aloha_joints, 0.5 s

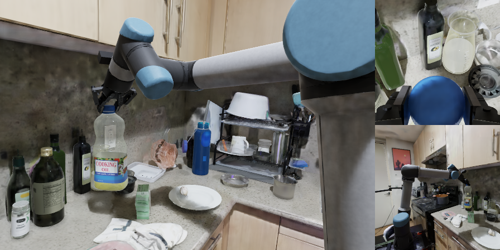R joints -188 -79 86 -141 -95 5, 725 14 390, 67 -18 -72, -26 -97 0, 38. Camera 83 460 475, 58 -80 -17, -80 -60 6
[-3.277, -1.370, 1.493, -2.460, -1.660, 0.088, 0.45]

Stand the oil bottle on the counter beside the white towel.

[-3.149, -1.219, 1.534, -2.651, -1.749, 0.180, 0.00]
